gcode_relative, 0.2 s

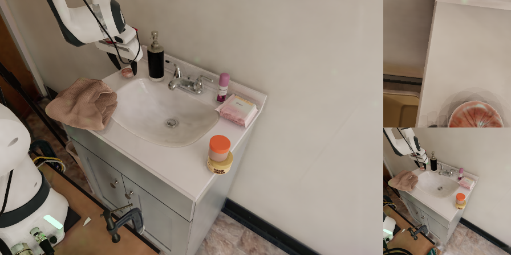R 555 230 34, 28 1 -96, 10 -100 1, 76. Camera -25 -419 534, 63 34 -70, 54 -84 7

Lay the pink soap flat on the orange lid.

G91 G1 X1.6 Y0.1 Z-5.5 A0.0 B0.0 C0.0 S75.6
